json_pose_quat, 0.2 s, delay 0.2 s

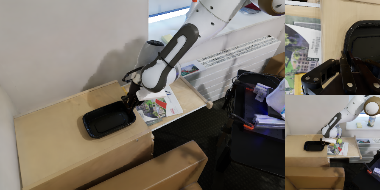R 647 244 31, 23 27 -94, 60 72 35, 11. Camera 376 780 762, 25 -64 -72, -93 -36 0
{"arm": {"position": [0.647, 0.244, 0.031], "rotation": [0.062, 0.335, 0.925, 0.169], "gripper": 0.011}}

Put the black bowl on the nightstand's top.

{"arm": {"position": [0.649, 0.244, 0.026], "rotation": [0.060, 0.336, 0.926, 0.161], "gripper": 0.000}}
